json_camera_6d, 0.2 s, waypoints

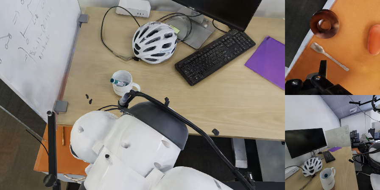R -192 222 1004, -4 22 98, -88 45 -14, 80. Camera 965, 1 -46 -89
{"arm": {"position": [-0.192, 0.222, 1.004], "rotation": [0.466, 0.868, -0.172, -0.884, 0.447, -0.139], "gripper": 0.080}}

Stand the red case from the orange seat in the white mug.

{"arm": {"position": [-0.217, 0.229, 1.037], "rotation": [0.452, 0.882, -0.135, -0.889, 0.433, -0.151], "gripper": 0.081}}
